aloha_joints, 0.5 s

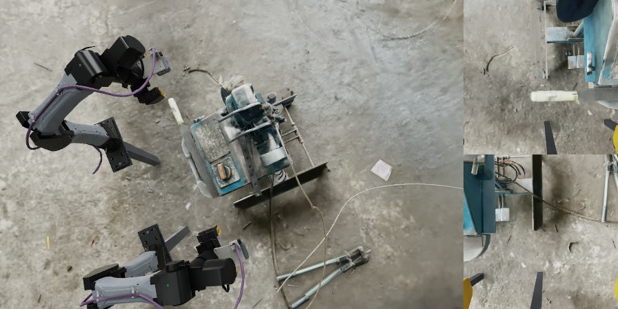R joints -13 77 98 -84 -7 -10, 270 -272 1030, 46 1 -89, -1 -100 -2, 91. L joints 13 78 99 -83 6 11, 279 275 1031, 47 -1 -88, -1 -100 1, 93. Camera 356 -130 1962, 5 11 -99, 91 -41 0
[0.219, 1.357, 1.721, -1.452, 0.111, 0.199, 1.00, -0.225, 1.340, 1.704, -1.470, -0.117, -0.179, 0.98]

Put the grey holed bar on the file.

[0.219, 1.357, 1.721, -1.452, 0.111, 0.199, 1.00, -0.047, 1.366, 1.598, -1.296, -0.034, -0.408, 0.84]
